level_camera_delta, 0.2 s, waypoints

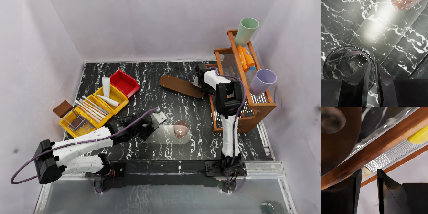R 334 916 639, 49 84 23, 39 -44 81, 25. L -67 816 339, 50 74 44, 56 11 -82, 7. Camera 947, -2 86 50, 100 2 0

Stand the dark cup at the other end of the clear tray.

R488483501482472505509 L502515506504496495493
